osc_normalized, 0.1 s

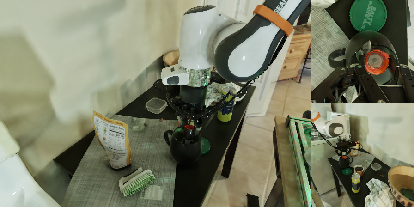R 413 105 125, 0 1 -100, -93 36 0, 41. Camera 297 578 537, 37 -75 -55, -91 -42 -4

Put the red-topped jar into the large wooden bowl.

[0.000, -0.006, 0.060, 0.000, 0.000, 0.000, 0.97]
